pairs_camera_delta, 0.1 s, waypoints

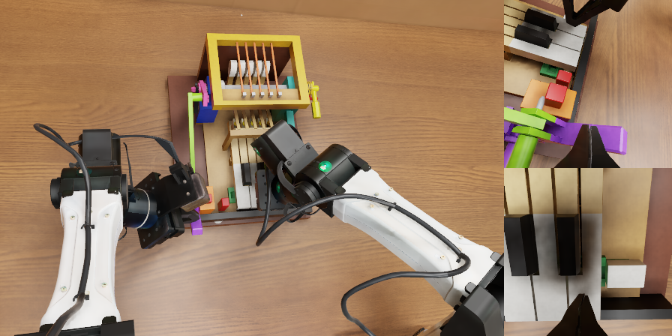R 37 44 824, -25 13 96, 97 -4 26, 0. L -101 80 741, 62 17 76, 32 83 -45, 0. Camera 860, 23 -28 -93

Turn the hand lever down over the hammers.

R: position x=+0 y=+0 z=+0 rotation rx=-0.3 ry=+0.6 rz=-0.3 | L: position x=-7 y=-32 z=-21 rotation rx=+3.8 ry=-0.5 rz=+1.4
